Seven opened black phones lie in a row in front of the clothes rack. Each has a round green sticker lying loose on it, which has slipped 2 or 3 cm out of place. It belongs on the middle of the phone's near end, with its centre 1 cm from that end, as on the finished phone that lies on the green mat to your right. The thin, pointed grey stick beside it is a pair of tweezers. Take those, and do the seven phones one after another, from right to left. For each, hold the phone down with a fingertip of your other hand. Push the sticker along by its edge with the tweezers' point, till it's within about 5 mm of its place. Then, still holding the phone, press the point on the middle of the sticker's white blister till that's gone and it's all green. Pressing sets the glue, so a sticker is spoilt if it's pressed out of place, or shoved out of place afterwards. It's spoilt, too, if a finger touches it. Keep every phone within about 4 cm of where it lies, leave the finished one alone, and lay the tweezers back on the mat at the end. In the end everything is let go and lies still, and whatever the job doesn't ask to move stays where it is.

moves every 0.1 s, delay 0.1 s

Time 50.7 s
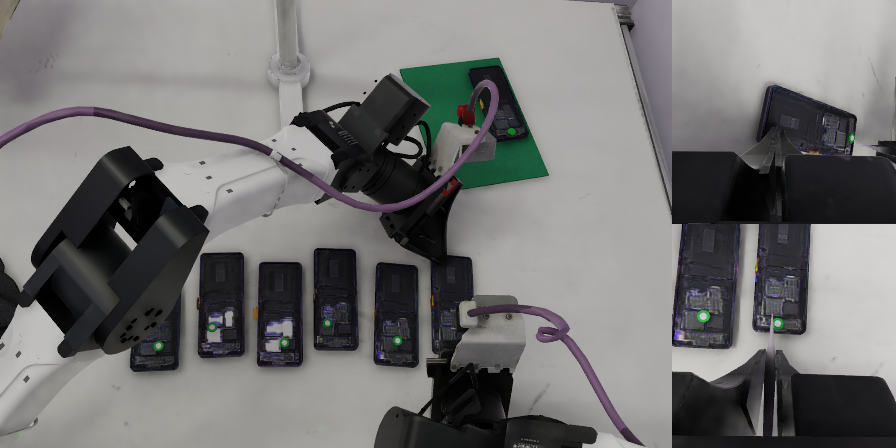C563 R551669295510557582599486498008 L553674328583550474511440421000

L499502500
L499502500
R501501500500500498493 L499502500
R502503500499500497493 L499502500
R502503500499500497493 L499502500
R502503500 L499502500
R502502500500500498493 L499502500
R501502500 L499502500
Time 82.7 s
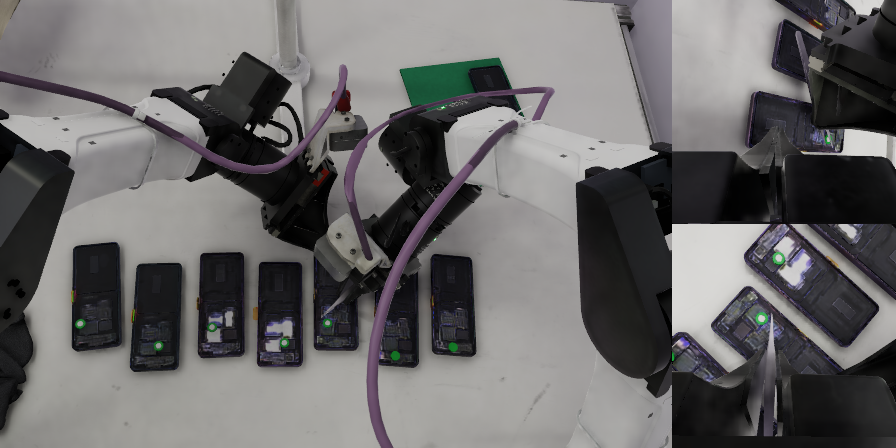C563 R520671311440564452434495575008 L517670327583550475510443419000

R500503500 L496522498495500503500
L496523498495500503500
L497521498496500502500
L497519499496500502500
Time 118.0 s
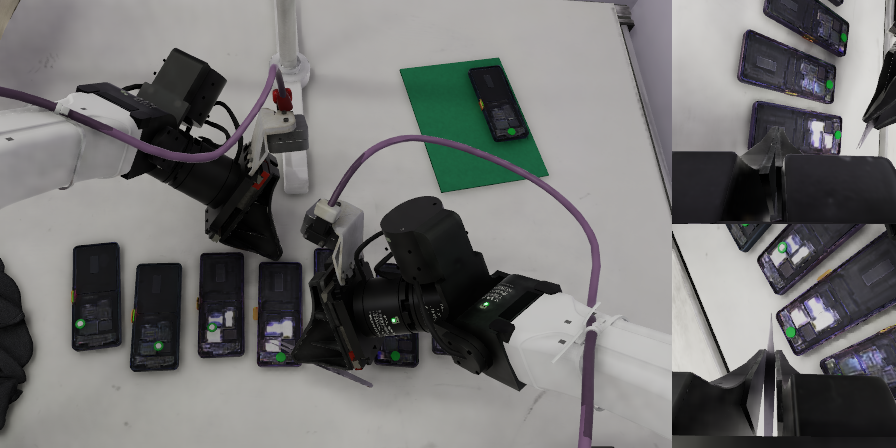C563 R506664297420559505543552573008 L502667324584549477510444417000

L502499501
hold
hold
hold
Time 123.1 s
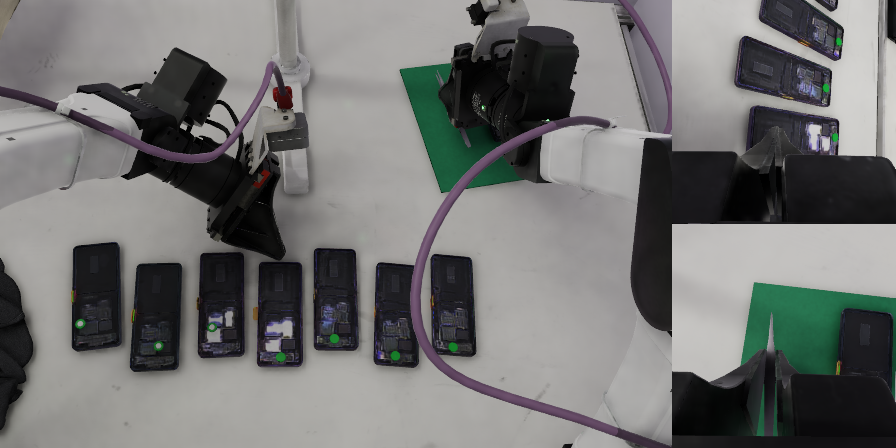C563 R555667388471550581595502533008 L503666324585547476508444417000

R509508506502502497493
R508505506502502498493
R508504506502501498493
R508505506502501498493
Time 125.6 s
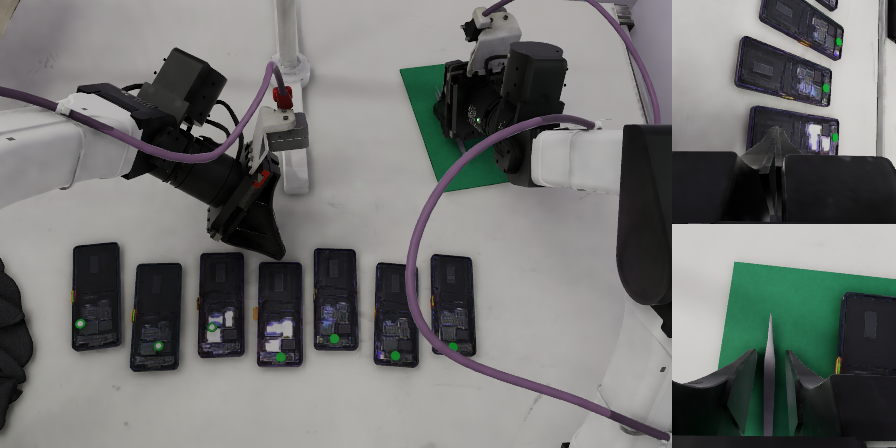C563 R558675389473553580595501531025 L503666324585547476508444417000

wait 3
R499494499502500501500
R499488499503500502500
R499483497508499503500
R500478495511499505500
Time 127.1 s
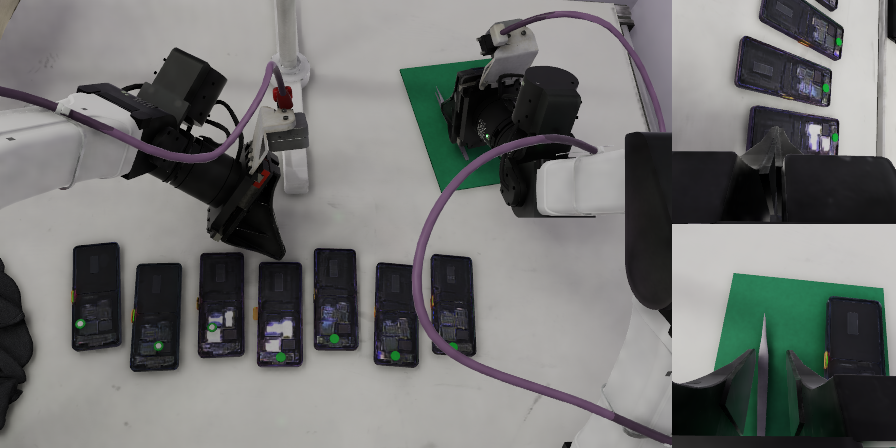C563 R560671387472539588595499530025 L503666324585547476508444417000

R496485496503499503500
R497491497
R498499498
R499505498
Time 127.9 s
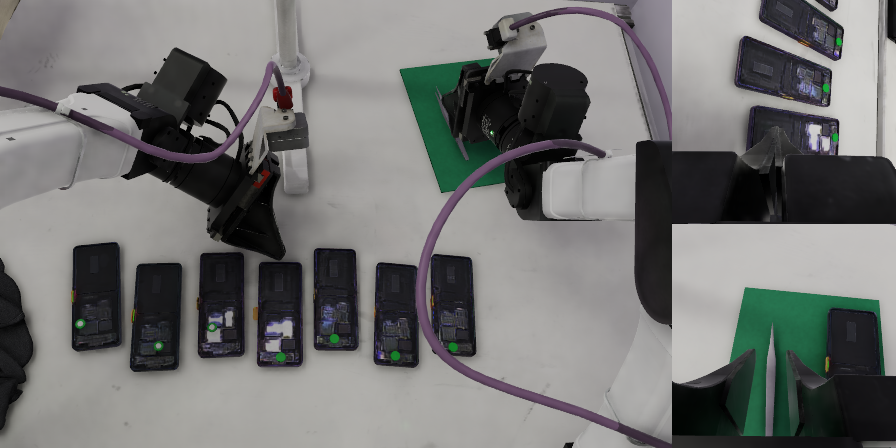C563 R559666387470534589595501531025 L503666324585547476508444417000

R500504500
R500503500
R500503500
R500503500
R499509501
R498514502499499499500
R497519502
R497520502498498499500
R497516502
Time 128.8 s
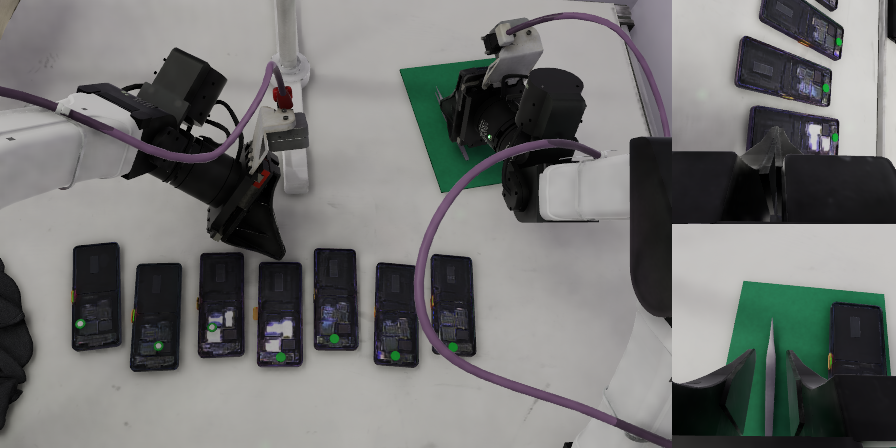C563 R559669386470536588595502531025 L503666324585547476508444417000

R497509503
R497507504
R497507504
R497509504
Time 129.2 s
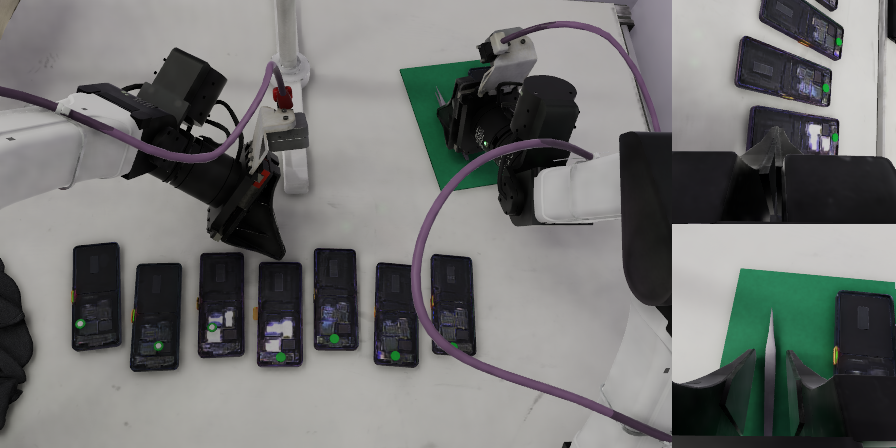C563 R559673386470537588595502531025 L503666324585547476508444417000

R497510503
R497506503
R497505503
R497505502
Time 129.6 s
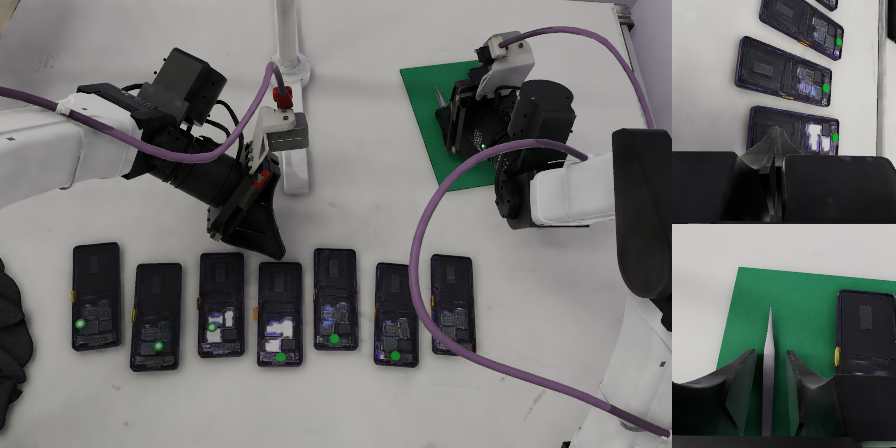C563 R559674387470536588595502531025 L503666324585547476508444417000

R497505502
R497505501
R497505501
R497505501
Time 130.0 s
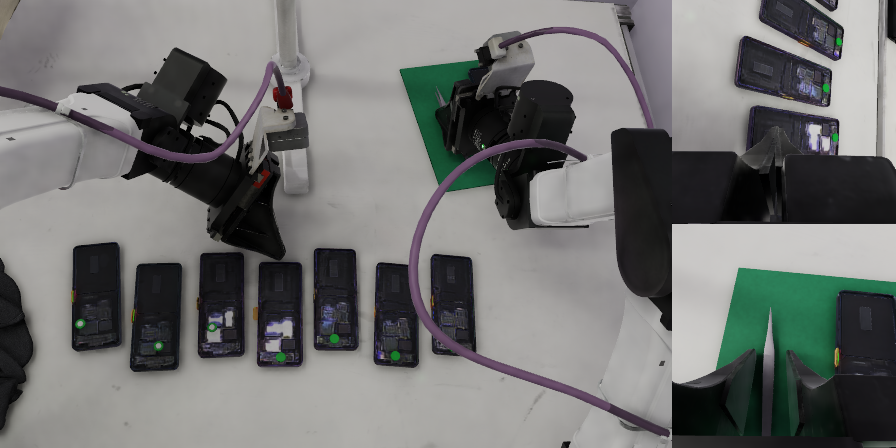C563 R559674387470536589595502531025 L503666324585547476508444417000

R498505501
R499505500
R499505500
R500505500
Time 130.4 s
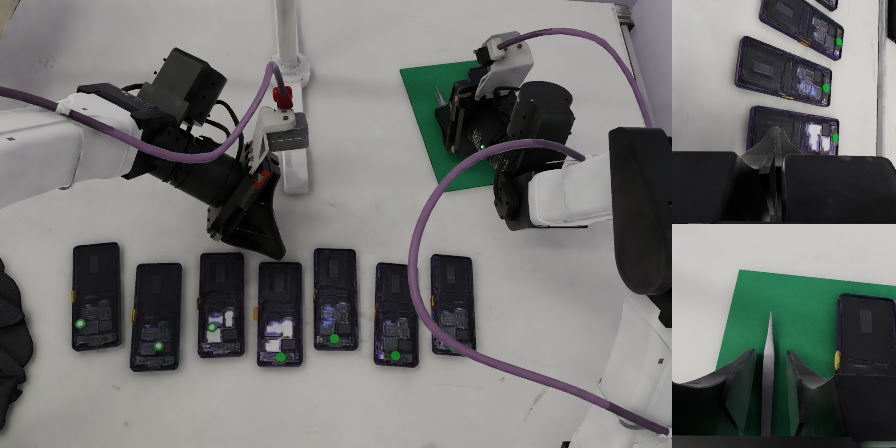C563 R558674387470535589595501532025 L503666324585547476508444417000

R500504499
R501504498
R500504498
R500505498
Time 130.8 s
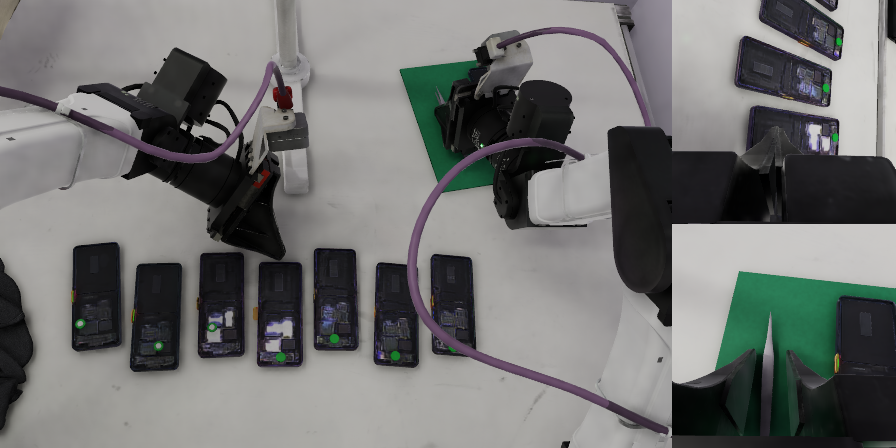C563 R558674388470534589595500532025 L503666324585548476508444417000

R501504498
R501504498498500500474
R501504498498500500474
R499505497498500500484
R499504497498500500492
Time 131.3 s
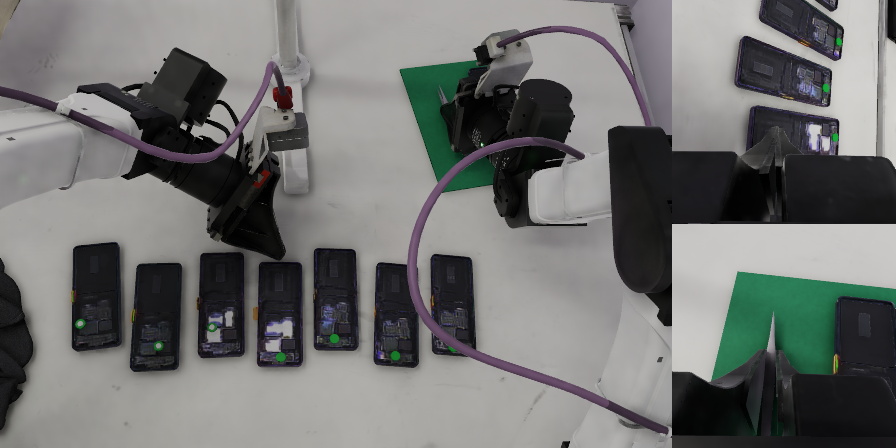C563 R559674388470535589595500532008 L503666324585548476508444417000

R500504497498500500492
R501504497498500500492
R500497497
R500491497
R499477497
R500464497
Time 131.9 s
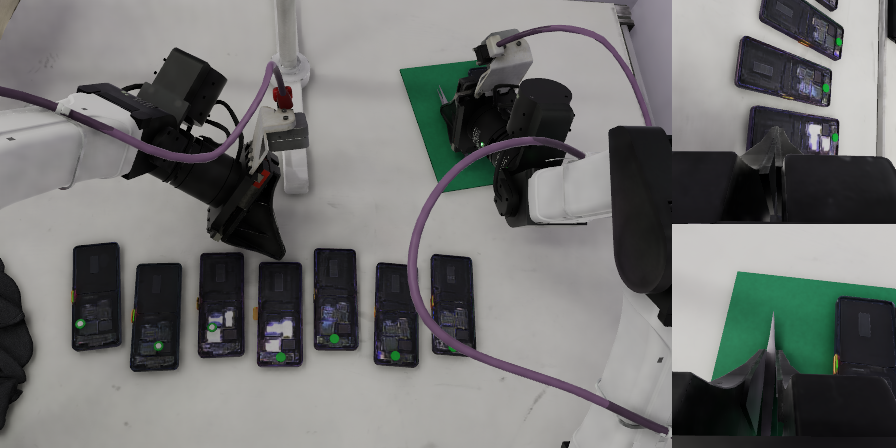C563 R559674388470536588595500532008 L503666324585548476508444417000

R499465498
R500465502504500500492
R499466508508500501492
R499465511510500501492
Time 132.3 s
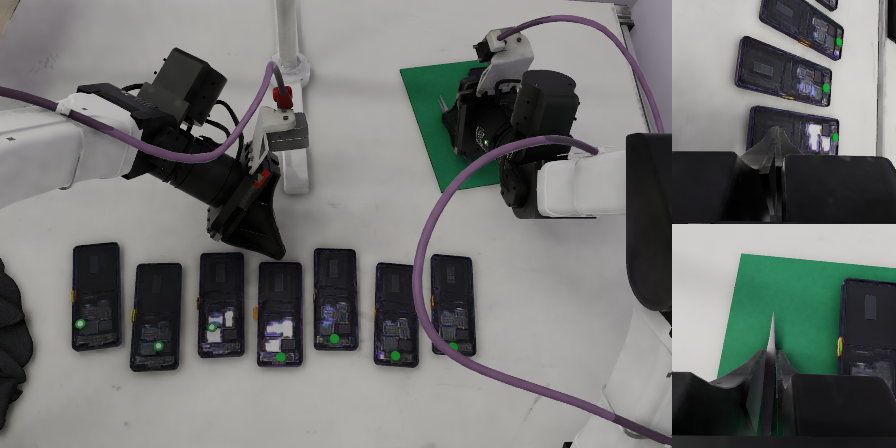C563 R559674385470544585595503532008 L503666324585548476508444417000

R499465511510500501492
R499465511510500501492
R499465511510500501492
R499468511510500501492
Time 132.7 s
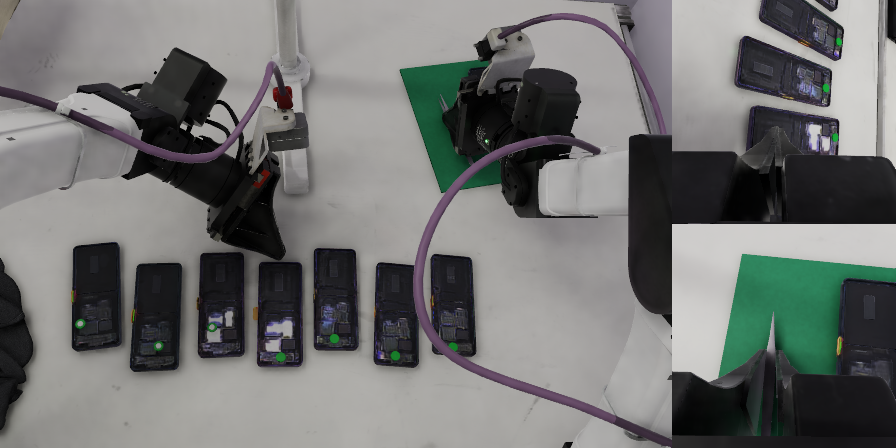C563 R559673385470544585595503532008 L503666324585548476508444417000

R499476510509500501492
R500486507506500501492
R500495504503500500492
hold
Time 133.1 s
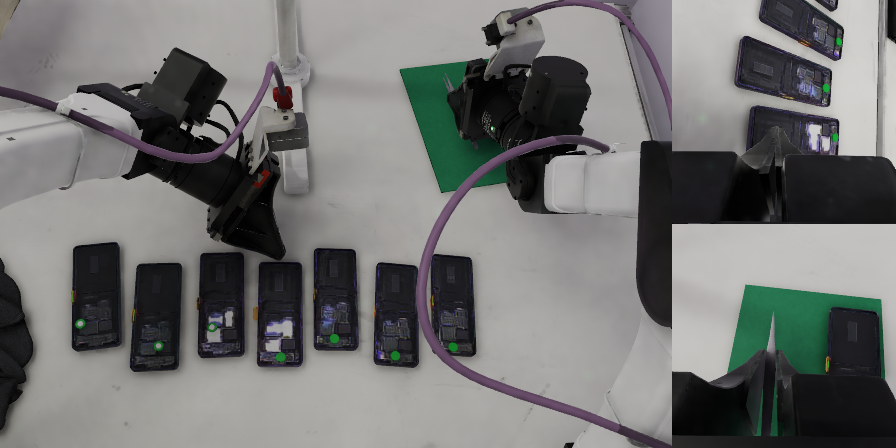C563 R559666387470537588595501532008 L503666324585548476508444417000

hold
hold
R500502500
R500503500
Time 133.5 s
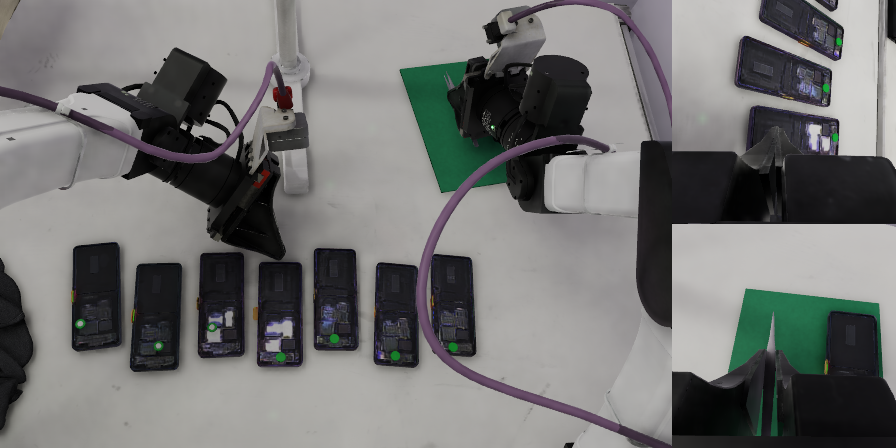C563 R559665387470536588595500532008 L503666324585548476508444417000

R500503500
R501503500
R501503499
R500503499
R500503499
R499501498501492499492
R498498498502484497492
R493494494503477496492
R492491490503473494492
R486493480502471494492
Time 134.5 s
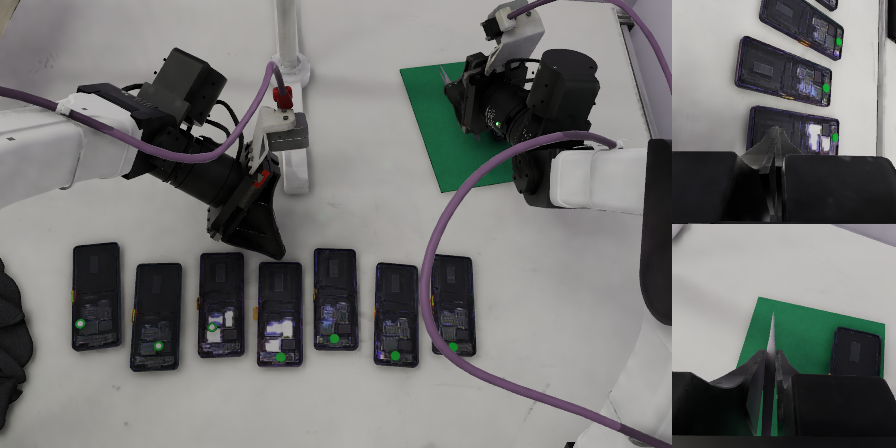C563 R557662388459533585590498544008 L503666324585548476508444417000

R478492471501470493492
R470488464502470494492
R467483460503471494493
R472486465502476495492
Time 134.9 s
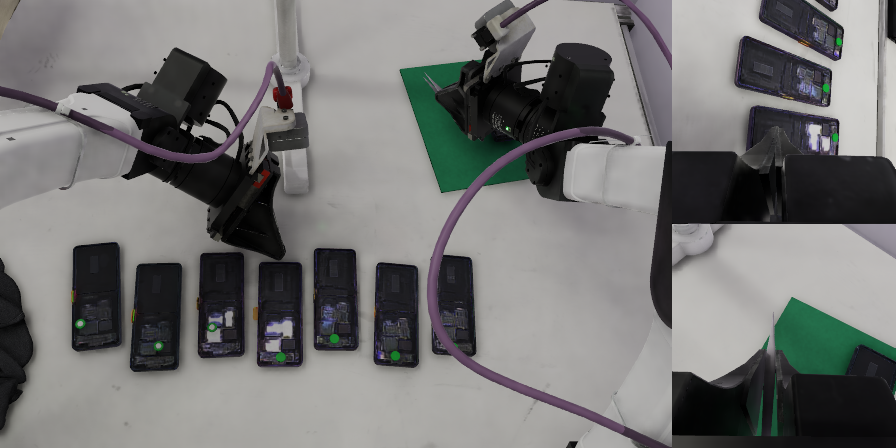C563 R551660382440534573575492565008 L503666324585548476508444417000

R471494461500477495492
R467502456498476495492
R471507459497479496492
R469505456497478496492
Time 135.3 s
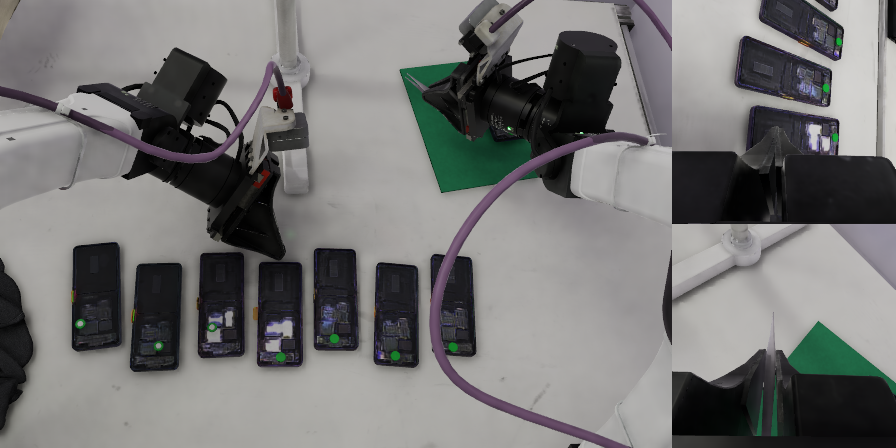C563 R544653376428533562560484578008 L503666324585548476508444417000

R469506452497476495492
R474508456496480496492
R471507453497478496493 L493505500499500501500
R470506452497477496492 L487511500497499502500
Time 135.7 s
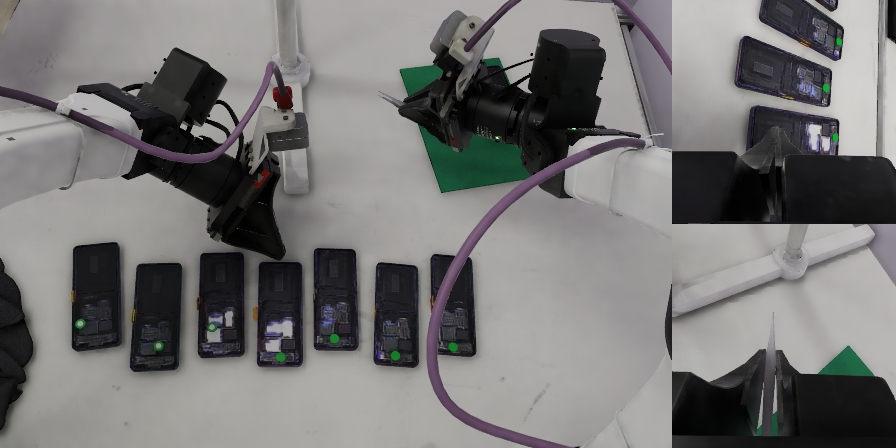C563 R536652368420535548544479588008 L503666324585548476508444417000

R475507456496479496492 L487512499497499503500
R472506454497478496492 L477511501497498503500
R471503454498477496492 L469509502498498503500
R475500460498480497492 L470507501498498502500
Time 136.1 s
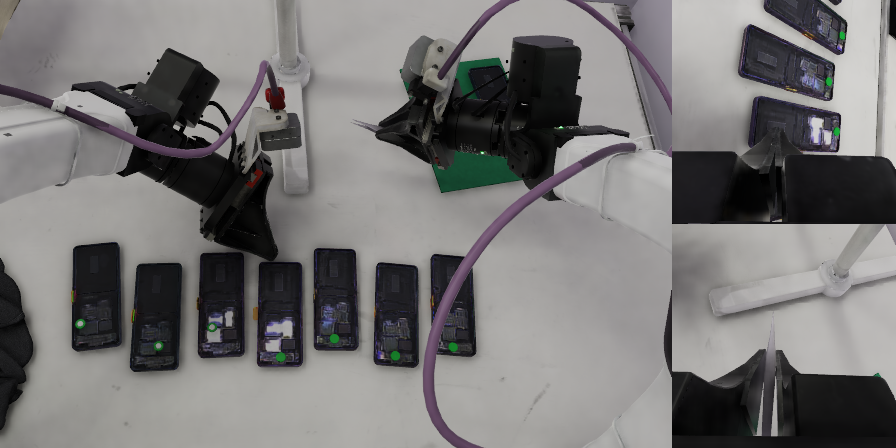C563 R528653359414539533526477594008 L500667325584548476510442419000

R472496459499478497492 L466506499498498502500
R472496456499477497492 L465505497499499502500
R477498460499480497492 L471504494
R474499456498478497492 L473504493498500501500
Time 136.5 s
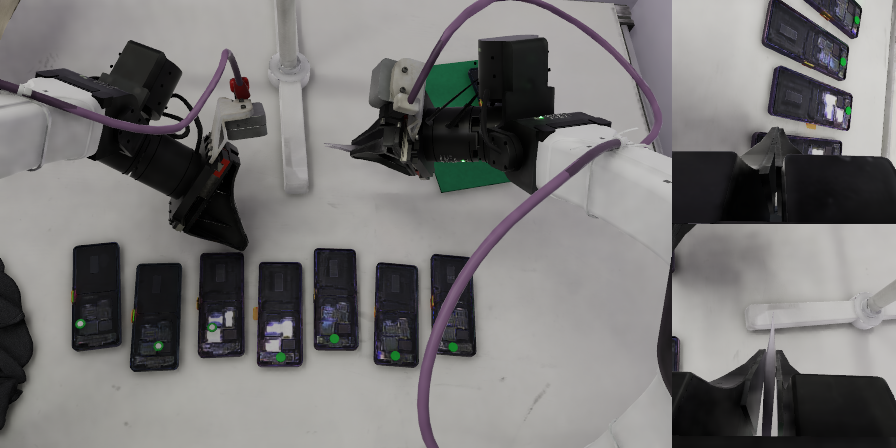C563 R520652351411542518507474596008 L491668328584550480515442420000

R474500453498476497492 L477504491498500501500
R478499459497480497492 L483503490
R476502455497478497493 L488504490
R476507452495477496492 L493504490498501500500
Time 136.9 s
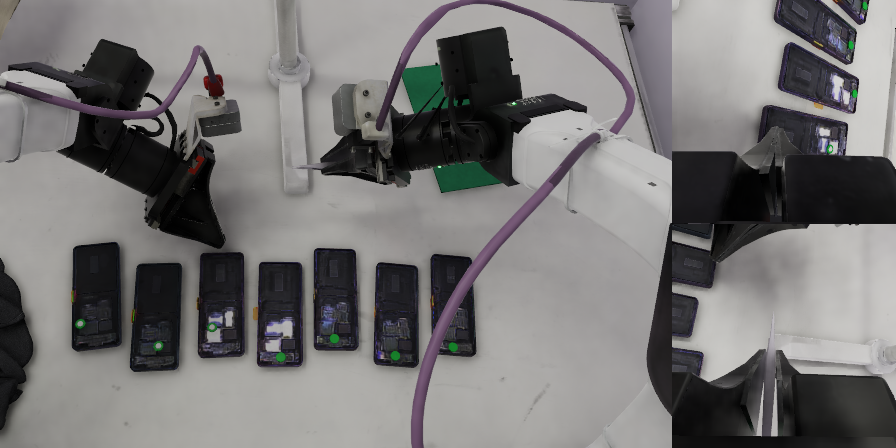C563 R511650343411545503487469594008 L485669328584551481517441421000

R481508457494480496492 L495504490
R478511454494479496493 L496503491
R479515451493478495492 L496503491
R484516456492481495492 L496503491
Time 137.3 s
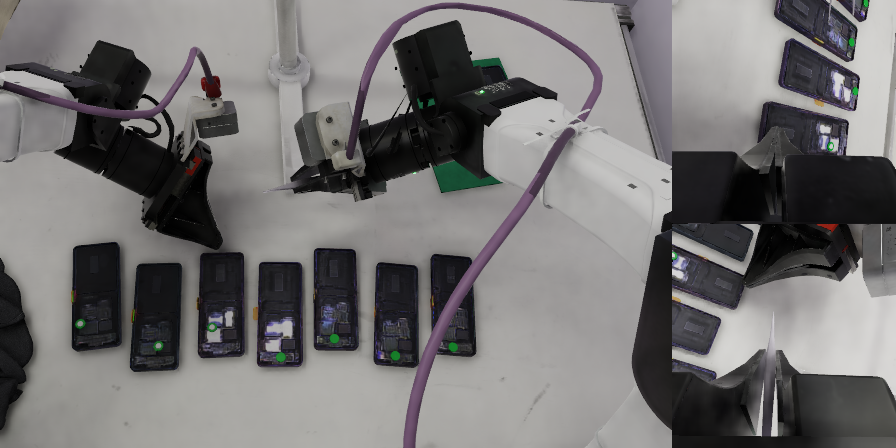C563 R503649335413548488469465588008 L484670328584551480517441421000

R480516454492479494492 L496503491
R481517453493479493492 L496503491
R485517459493482494492 L496502492
R485522456493481493492 L498500496
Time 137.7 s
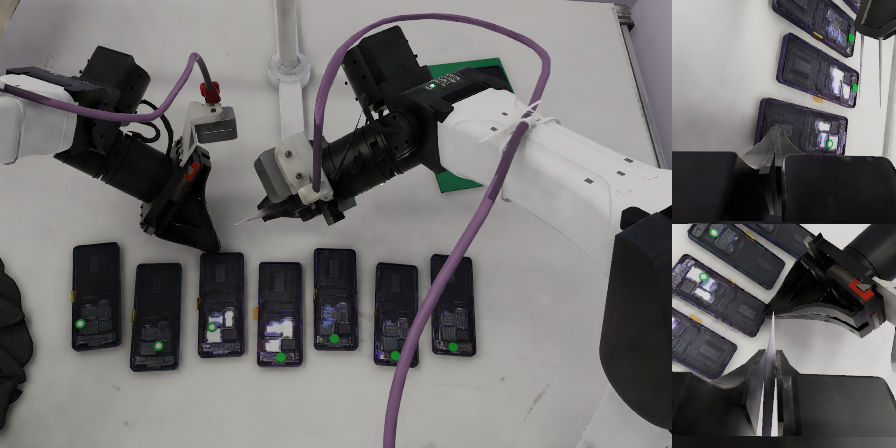C563 R495650326419551472451465579008 L484671326584551479517440422000

R488525458493481492492 L499498499
R490525462494483491492 L500497500
R494528466494485491493 L501497500
R500528469494488492492 L501497500
